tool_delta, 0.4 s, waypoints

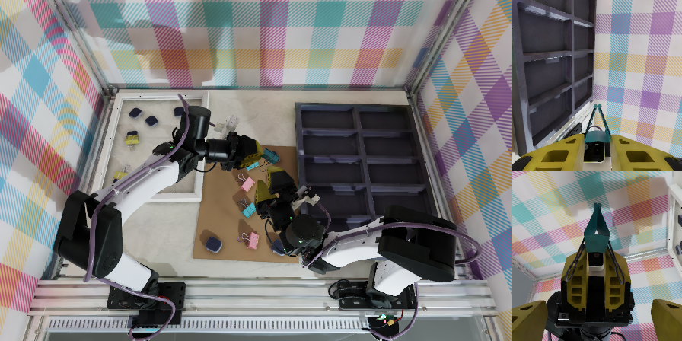R 21 729 409, -36 -11 93, -32 95 -2, 68. L 1 721 473, 93 34 13, 34 -94 3, 17. Camera 960, -1 86 51, 100 1 0

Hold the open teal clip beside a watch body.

R497497532501508500499 L500500499500499501485
